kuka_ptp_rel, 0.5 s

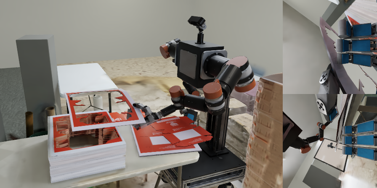R joints 68 -97 8 54 -83 -42 65, 69 8 7, 27 74 62, 4 -65 76, 35, tips -99 -65 136, -100 -112 136, -73 -128 132, -48 -145 129. L joints -151 -63 -9 93 1 -60 -42, 608 288 284, 34 -62 70, 61 -42 -67, 0, tips -100 72 131, -80 84 109, -49 88 91, -24 102 79. Camera 1035 1614 867, -32 -88 -34, -94 34 0

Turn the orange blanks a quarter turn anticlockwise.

R: PTP_REL {A1 4.72, A2 -5.76, A3 -1.83, A4 -4.66, A5 6.72, A6 0.10, A7 -2.44}
R: GRIP(36.7)
L: PTP_REL {A1 -0.28, A2 -0.04, A3 -6.90, A4 -11.92, A5 -22.98, A6 6.49, A7 19.74}
L: SET_thumb({thumb_x -0.9, thumb_y 0.0, thumb_z 0.0})
L: SET_index({index_x 0.4, index_y -0.7, index_z -0.9})
